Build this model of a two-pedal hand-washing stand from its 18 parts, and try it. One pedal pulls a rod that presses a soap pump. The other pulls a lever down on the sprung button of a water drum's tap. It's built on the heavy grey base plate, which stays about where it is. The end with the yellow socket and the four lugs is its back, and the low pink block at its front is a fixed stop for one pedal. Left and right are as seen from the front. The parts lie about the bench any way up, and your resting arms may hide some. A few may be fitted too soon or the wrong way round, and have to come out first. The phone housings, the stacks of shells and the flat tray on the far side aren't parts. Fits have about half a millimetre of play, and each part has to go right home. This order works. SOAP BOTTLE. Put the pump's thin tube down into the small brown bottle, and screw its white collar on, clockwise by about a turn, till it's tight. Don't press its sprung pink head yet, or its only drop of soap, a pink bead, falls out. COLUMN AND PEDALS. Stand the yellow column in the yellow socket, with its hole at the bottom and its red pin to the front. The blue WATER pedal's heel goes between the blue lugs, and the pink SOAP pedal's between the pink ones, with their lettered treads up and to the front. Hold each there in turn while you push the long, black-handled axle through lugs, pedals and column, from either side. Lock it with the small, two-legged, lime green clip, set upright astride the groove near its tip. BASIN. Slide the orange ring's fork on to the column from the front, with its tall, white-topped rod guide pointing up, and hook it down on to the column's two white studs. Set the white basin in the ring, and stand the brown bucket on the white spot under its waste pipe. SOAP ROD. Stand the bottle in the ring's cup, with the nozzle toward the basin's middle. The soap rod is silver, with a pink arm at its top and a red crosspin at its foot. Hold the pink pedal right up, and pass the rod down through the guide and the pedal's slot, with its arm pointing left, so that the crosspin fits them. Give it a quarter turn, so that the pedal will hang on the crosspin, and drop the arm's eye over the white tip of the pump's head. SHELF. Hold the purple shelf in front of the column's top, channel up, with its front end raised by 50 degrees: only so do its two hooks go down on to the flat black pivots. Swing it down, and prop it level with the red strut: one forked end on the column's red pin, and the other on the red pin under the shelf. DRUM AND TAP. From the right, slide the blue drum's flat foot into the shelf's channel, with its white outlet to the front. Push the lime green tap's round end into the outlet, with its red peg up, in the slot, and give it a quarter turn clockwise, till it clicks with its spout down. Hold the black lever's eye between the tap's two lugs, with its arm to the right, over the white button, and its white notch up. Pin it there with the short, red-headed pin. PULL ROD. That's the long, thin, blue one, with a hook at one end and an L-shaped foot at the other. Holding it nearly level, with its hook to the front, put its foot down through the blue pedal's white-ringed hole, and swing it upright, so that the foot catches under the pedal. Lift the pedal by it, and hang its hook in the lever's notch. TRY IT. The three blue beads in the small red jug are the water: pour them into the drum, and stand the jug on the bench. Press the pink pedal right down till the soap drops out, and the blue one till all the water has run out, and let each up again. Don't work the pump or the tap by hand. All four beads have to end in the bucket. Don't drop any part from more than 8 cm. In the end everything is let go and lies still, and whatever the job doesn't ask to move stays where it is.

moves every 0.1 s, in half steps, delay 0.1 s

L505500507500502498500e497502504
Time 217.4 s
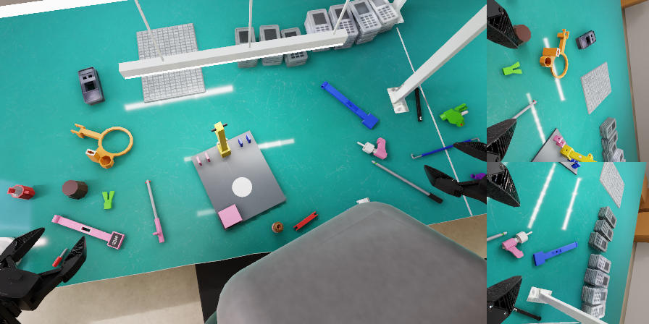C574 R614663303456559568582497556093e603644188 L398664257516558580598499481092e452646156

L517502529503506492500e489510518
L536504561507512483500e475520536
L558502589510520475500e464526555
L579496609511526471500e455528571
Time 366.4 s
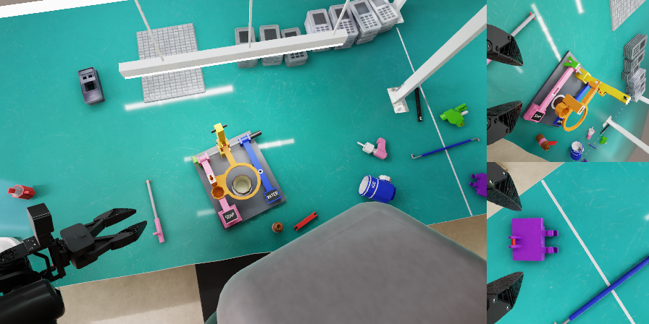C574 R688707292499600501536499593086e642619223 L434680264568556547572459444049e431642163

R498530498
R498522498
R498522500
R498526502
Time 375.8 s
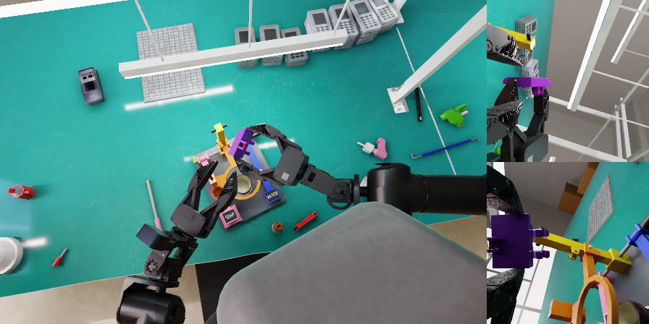C574 R495661309419528551458533415072e630619262 L489657292550492586582472449049e445641153

hold
L503498509500500500480
L507496515500500500480
L506494513502500500485
L506494513502500502495
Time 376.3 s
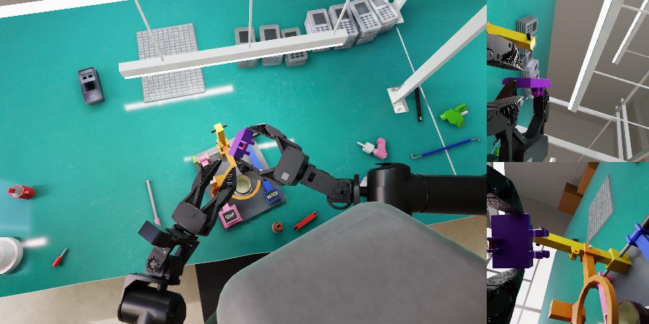C574 R495661309419528551458533415072e630619262 L489657293550492586582472450033e445642154

L506494515
L506492515
L506494513
L506496513
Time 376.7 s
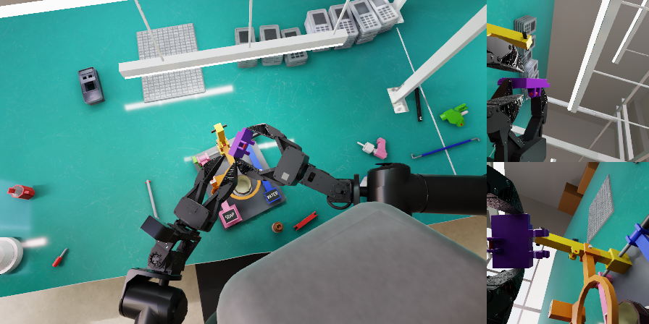C574 R495661309419528551458533415072e630619262 L490657296550492586582473450030e445644156

L506498511
L504498511
L505498509
L505496509
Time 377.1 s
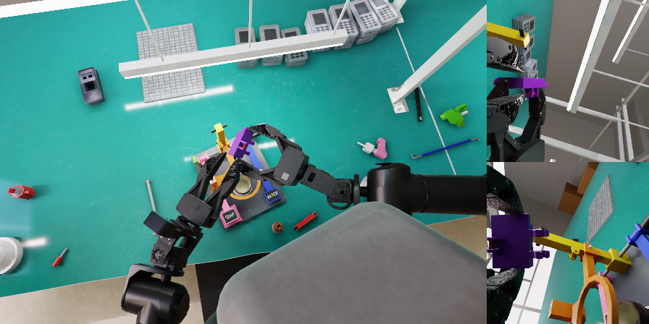C574 R495661309419528551458533415072e630619262 L492656298550492586582473450030e446645158

L505498509
L505498509
L503498509
L503498509
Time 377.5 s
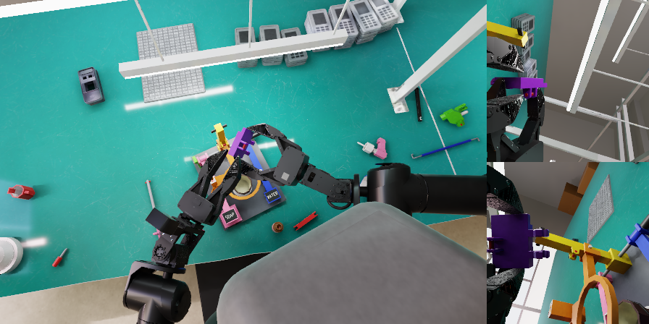C574 R495661309419528551458533415072e630619262 L493656299550492586582473449030e446646159

L503498509
L503498505
L503498505
L503498507e490504510
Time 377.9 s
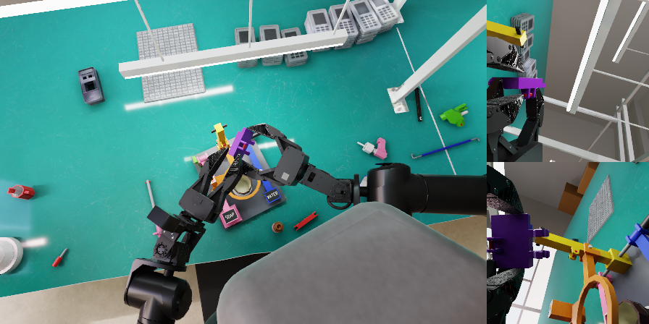C574 R495661309419528551458533415072e630619262 L493656300550492586582473450030e446647160

L503498509e490504512
L505498509
L503498507
L501498504502500500470
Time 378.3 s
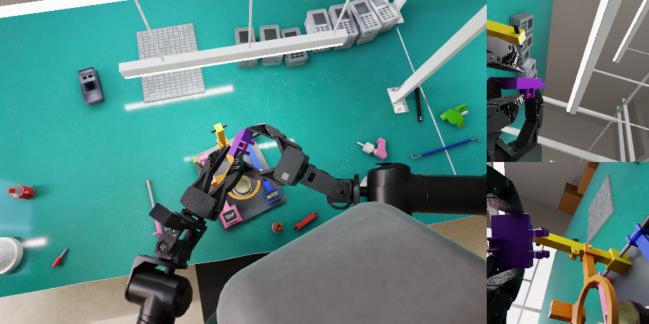C574 R495661309419528551458533415072e630619262 L494656302550492586582473450030e445647161

L500498502502500500470
L500498502500500500479
L500498500500500500485
L500498500500500500485
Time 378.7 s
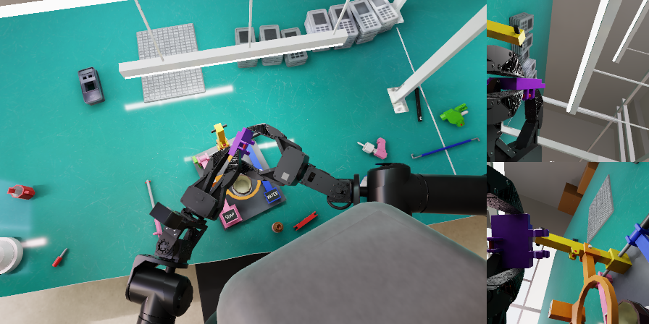C574 R495661309419528551458533415072e630619262 L494656302550492586582473450016e445647162

L500498500500500500485
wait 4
R500500500500500500515
R500500500500500500515
R500500500500500500513
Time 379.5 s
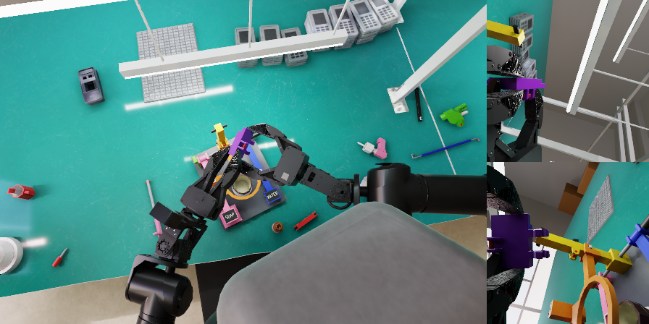C574 R495661309419528551458533415076e630619262 L494656302550492586582473450016e445647162

R500500500500500500507
R509498495
R518494489
R520496487
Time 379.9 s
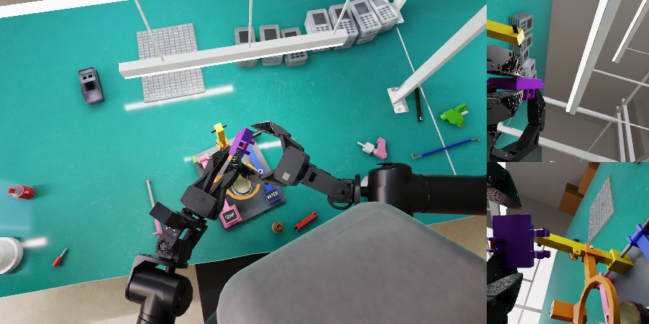C574 R496660308418527551458533415086e631618261 L494656302550492586582473450016e445647162

R518498487
R518498489
R518500489
R514500492
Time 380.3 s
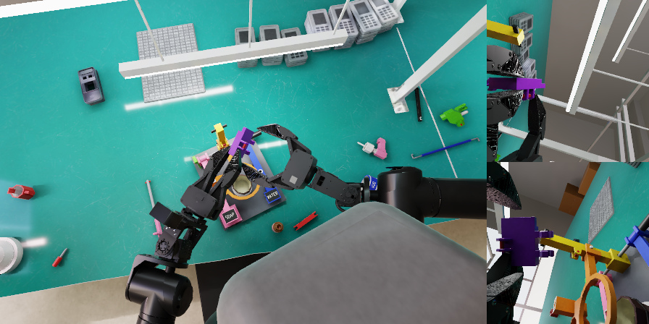C574 R499659306418527551458533415086e634615259 L494656302550492586582473450016e445647162

R512500492
R512500492
R512502492
R511502494
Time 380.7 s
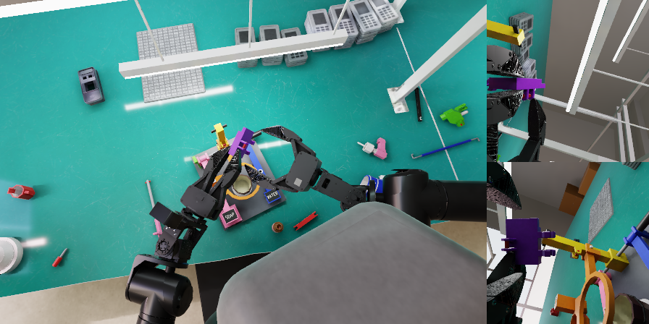C574 R501658305418527551458533415086e636613258 L494656302550492586582473450016e445647162

R509500493
R509500493
R509500493
R509502493
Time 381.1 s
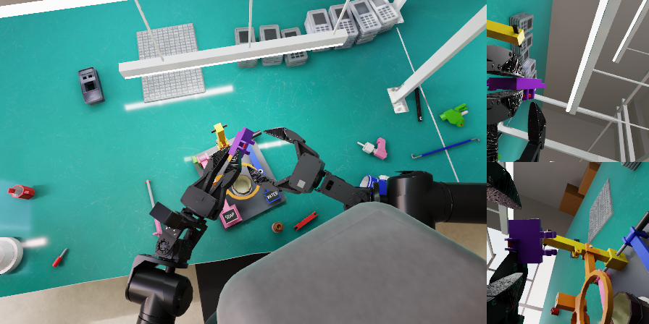C574 R503658304418527551458533415086e637612257 L494656302550492586582473450016e445647162

R509502493
R509502493
R509500495
R509500495
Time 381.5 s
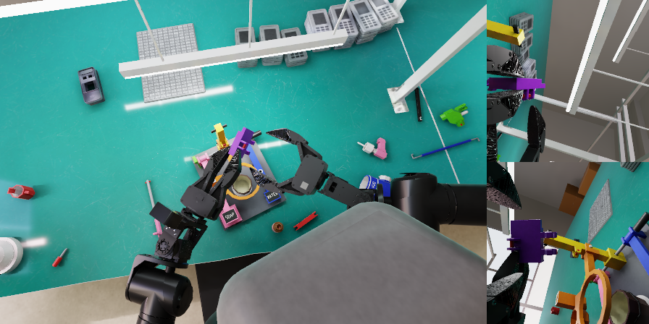C574 R504657303418527551458533415086e638611256 L494656302550492586582473450016e445647162

R509500495
R509502493
R507502493
R505502495
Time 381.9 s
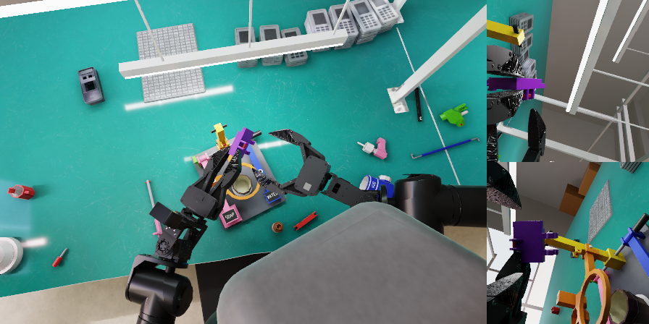C574 R505657302418527551458533415086e639609255 L494656302550492586582473450016e445647162

R502502498
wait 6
R499504496500498498500e500500502
R489512484499492496500e497500508
R478524466496484489500e491500517
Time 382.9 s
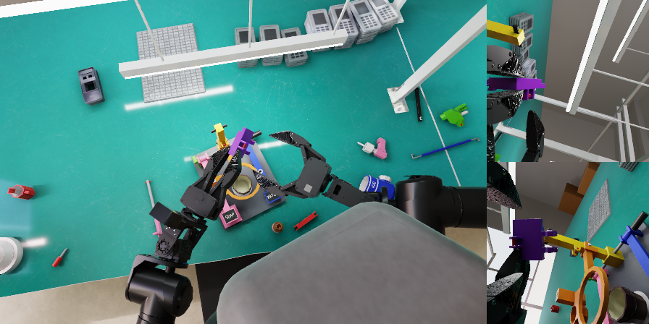C574 R505658301418528550460533415086e639609255 L494656302550492586582473450016e445647162

R470536450494476485500e485502526
R467542433495468481500e482498531
R475554423494462475500e479494539
R486562416495458469500e476488547
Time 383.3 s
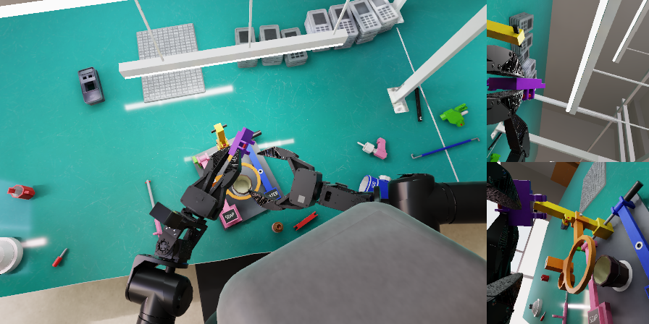C574 R500667289415542532481533407086e636609260 L494656302550492586582473450016e445647162

R506570416496458465500e473480550
R528576418495458461500e473472552
R555582428496458455500e471466552
R581578443496460451500e471458548
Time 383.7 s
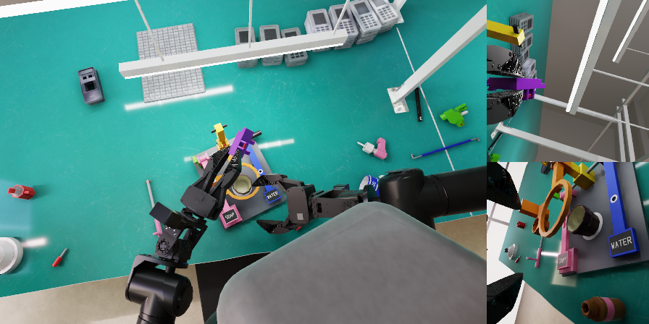C574 R504684271424565504519527406086e631604270 L494656302550492586582473450016e445647162

R600570462499466449500e474452544
R613560479499472449500e475448538
R619546492500478453500e478448531
R615532506501484458500e484450524
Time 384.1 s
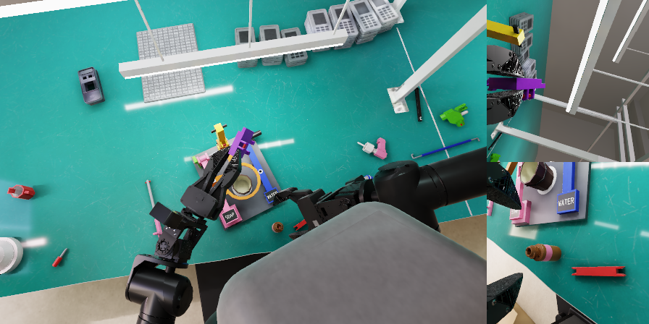C574 R526698263454588487547512413086e626596278 L494656302550492586582473450016e445647162

R602520509501488462500e485458518
R577510511501492472500e488468512
R545504508501494484500e495478507
R519500505501498494500e497490504
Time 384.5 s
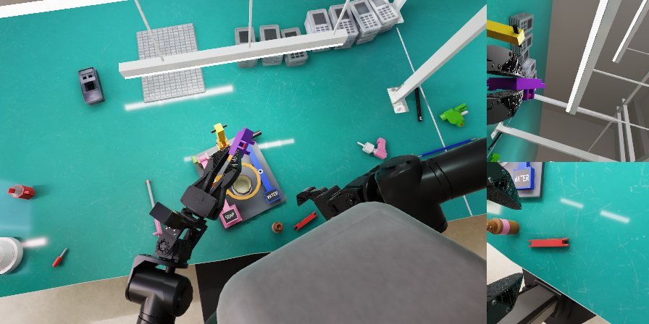C574 R545702264477596484555499417086e624588281 L494656302550492586582473450016e445647162

R503498505
hold
hold
hold
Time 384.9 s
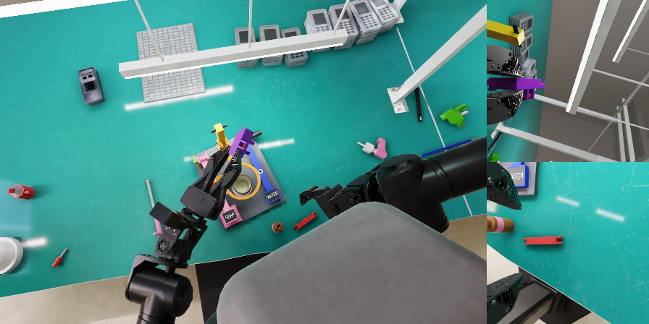C574 R546703264479596484555499417086e623587282 L494656302550492586582473450016e445647162

R496508499502498500460
R494516497502498500460
R499522496500500498460
R498524500500500498475
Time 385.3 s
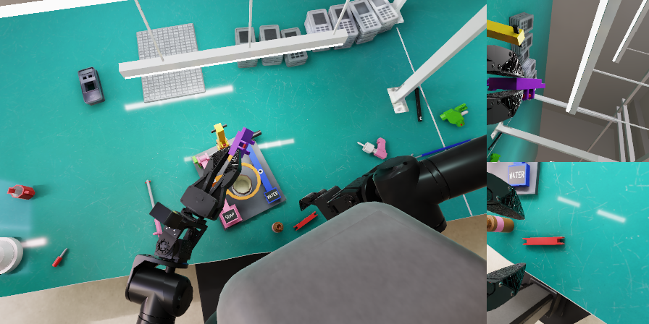C574 R545704264478596485556500417055e622588283 L494656302550492586582473450016e445647162

R496524499500500498489
R496524497
R497526495
R496528497
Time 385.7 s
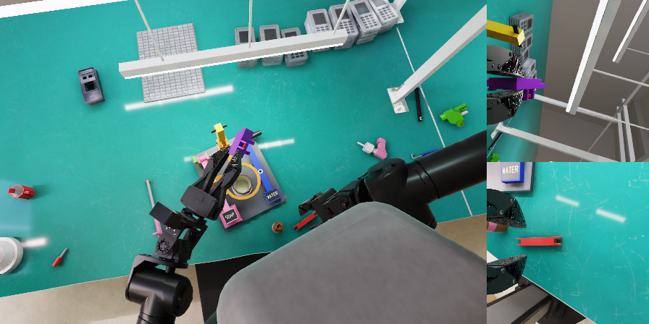C574 R544709263479597485556499417038e619591284 L494656302550492586582473450016e445647162

R496528497
R494524497
R496520497
R496518499
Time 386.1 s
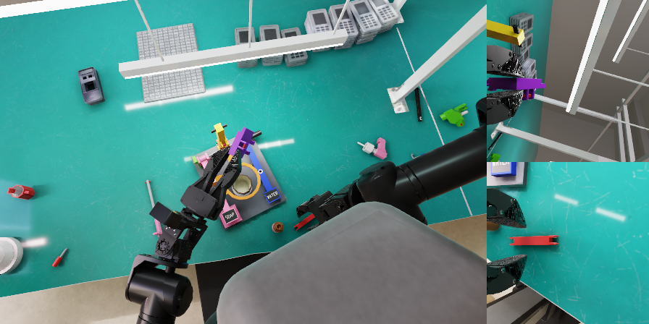C574 R544714262479597485556499417038e617595286 L494656302550492586582473450016e445647162

R498512502502498500463
R498504502502498500463
R500502500500500500473
R500502500500500500489
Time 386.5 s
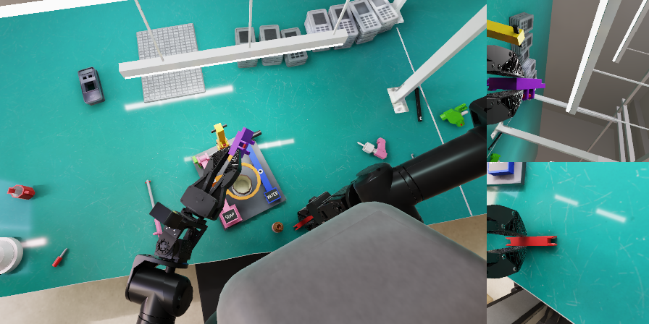C574 R543716263479597486557500418012e616596286 L494656302550492586582473450016e445647162

R500502498500500500489
R500502498500500500489
R500488498
R500476498
R500470502
R499470506
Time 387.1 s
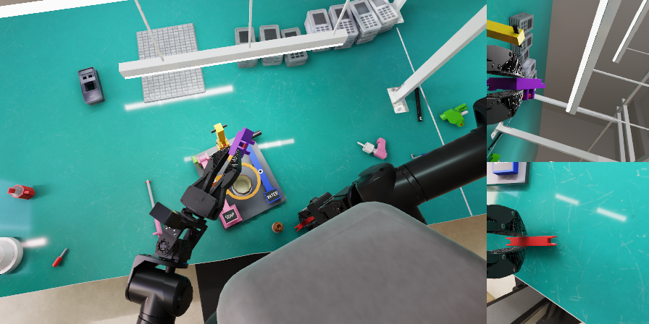C574 R543713262479597485557499418013e617595286 L494656302550492586582473450016e445647162

R499470504
R499470504
R497480504
R499492504
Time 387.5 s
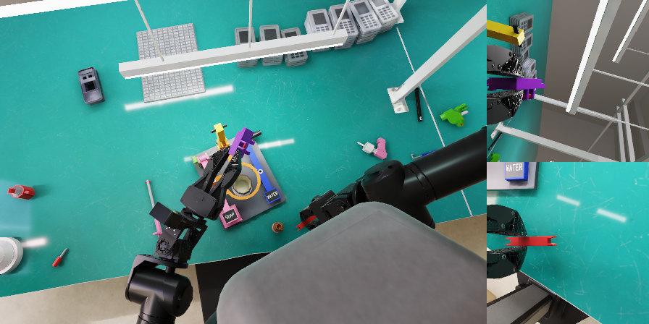C574 R543708262479597485557500418013e618592285 L494656302550492586582473450016e445647162

hold
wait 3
R502502502498502498490e500502500
R505506505496510497490e503508496
R510512510491520494490e510512492
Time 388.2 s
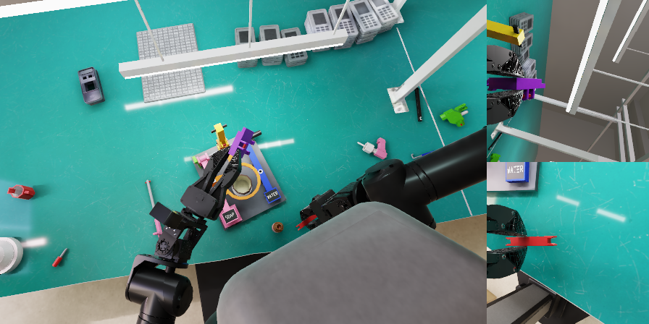C574 R543707262479597485555499417013e619592285 L494656302550492586582473450016e445647162

R518516513485530491490e515520486
R519518518481540491490e520524481
R522518516475548490490e524526476
R522514516469554491490e527526472
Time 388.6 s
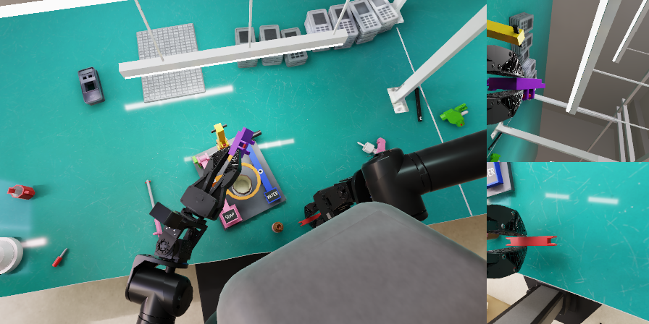C574 R547710264481596478534485407013e622595282 L494656302550492586582473450016e445647162

R522508516465560492490e530526467
R521502518463566494490e533522463
R517492521462570497490e533520461
R513480531459574501490e536516457
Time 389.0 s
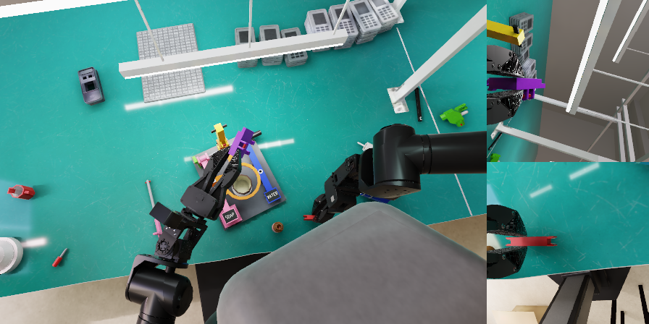C574 R551711266475590464497463407013e627600276 L494656302550492586582473450016e445647162

R511470541459574503490e534510457
R512462557462574508490e532506457
R512452571465574512490e532500457
R520446585469572513490e530494458
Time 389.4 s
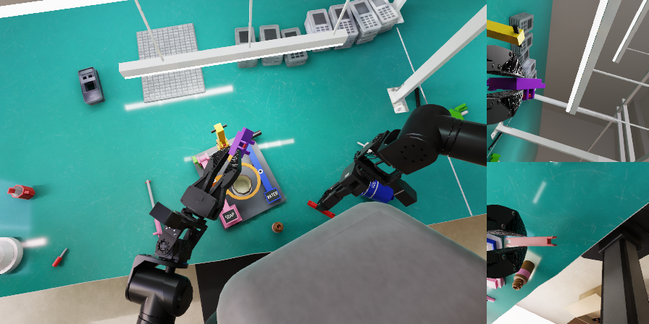C574 R553703275447575459453435441012e635602267 L494656302550492586582473450016e445647162

R525440592475568516490e527490462
R534438597481562517490e525486464
R538440596485554518490e519486471
R540444588489546516490e516488476
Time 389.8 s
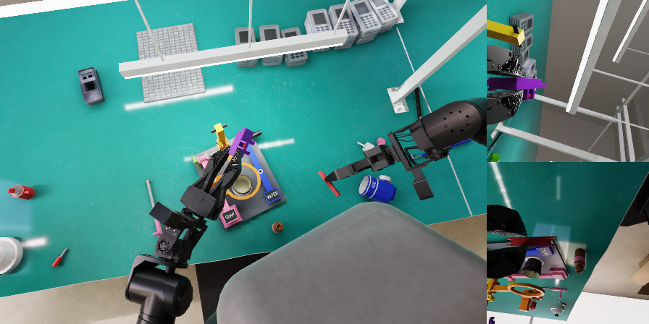C574 R557690293424561478443421479012e640599259 L494656302550492586582473450016e445647162

R536450573494538513490e514488480
R531462556496528510490e511490486
R519478534497516506490e505494493
R508490514498506502490e500498498
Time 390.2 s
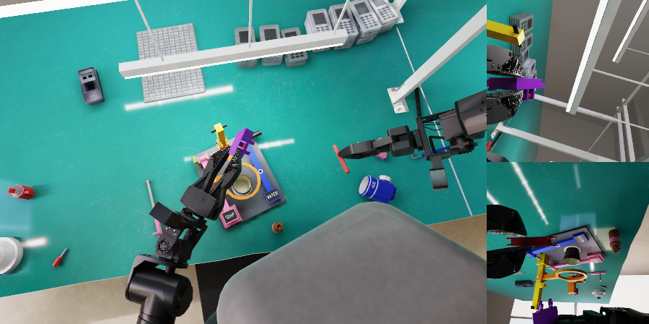C574 R564681306416554494447416496013e642597256 L494656302550492586582473450016e445647162

R501496504
R499498504
R499498504
R499498504
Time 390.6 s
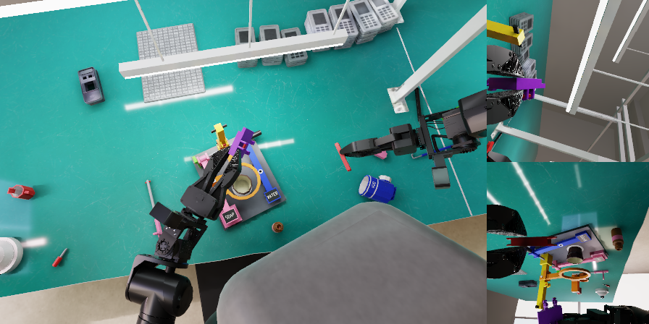C574 R564680307416554495447416497013e643597255 L494656302550492586582473450016e445647162

hold
hold
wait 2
L499490504507504505490e499504508
L498470512519510518490e492510521
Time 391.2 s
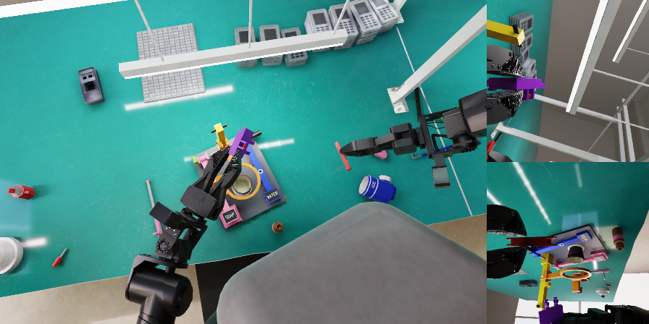C574 R564680308416553495447415497013e642597256 L494656302550492586582473450016e445647162

L492448521536518537490e485518542
L488440522546526553490e478522559
L480452523548528565490e474522571
L470472523544528573490e471520576
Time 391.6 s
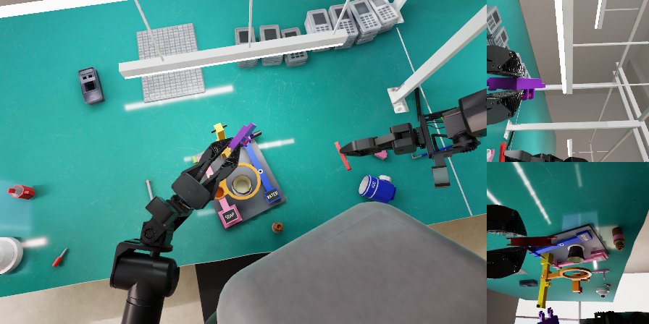C574 R564680308415553495447415497013e642597256 L494647304568489573574513434016e442651171

L457494525536524575490e471514576
L447508525527518570490e474510569
L447510523517512554490e480506555
L460506519509506532490e488502534
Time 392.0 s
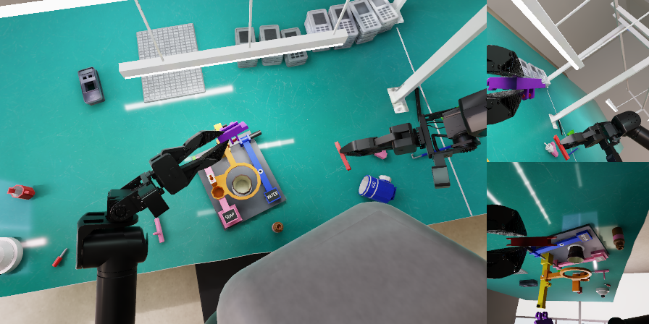C574 R564680308415553495447415497013e642597256 L487648307580513559542559431016e437653183

L480498511504500513490e495500515
L493496505
hold
hold
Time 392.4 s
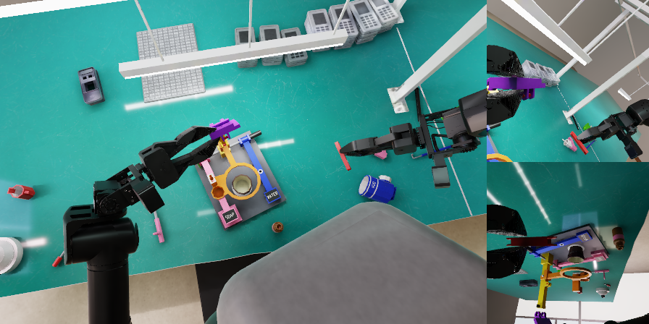C574 R564680308415553495447415497013e642597256 L484648309579519558534564432016e436654187

hold
L500504502
L500510502
L502512500
L502512498
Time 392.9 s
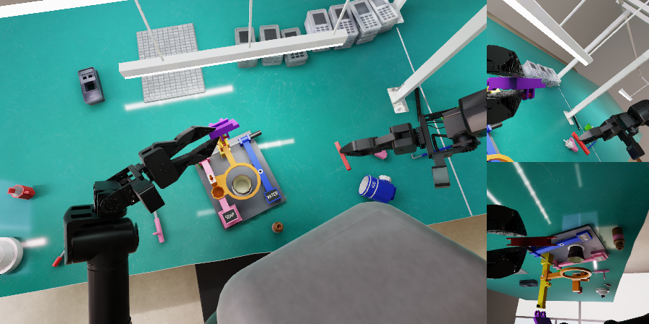C574 R564680308415553495447415497013e642597256 L483649309579519559535565432016e436654187

L502510498
L502510500
L504508501
L502510498
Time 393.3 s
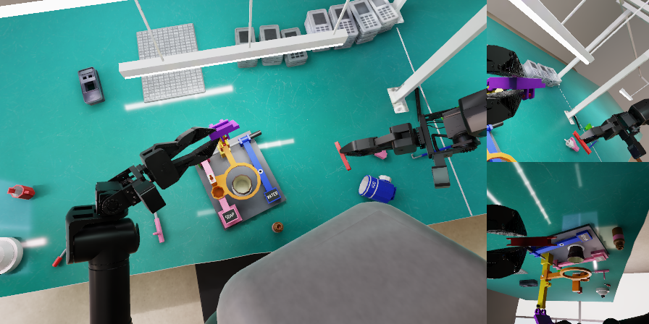C574 R564680308415553495447415497013e642597256 L483651309579519559535565432016e436654187

L502512498
L502514498
L502518498
L500518498
